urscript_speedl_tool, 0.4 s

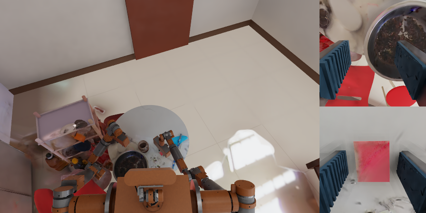R -16 1457 515, 0 100 -1, 63 -1 -77, 47. L -302 1210 497, -1 100 0, 81 0 -58, 43. Camera 1470, -2 83 55, 100 2 0

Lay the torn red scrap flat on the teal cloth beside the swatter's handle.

speedl(in_tool([-0.001, -0.003, 0.001, 0.00, 0.00, 0.00]), a=5) # right
rq_move(121) # right
speedl(in_tool([0.000, 0.000, 0.000, 0.00, 0.00, 0.00]), a=5) # left
rq_move(133) # left
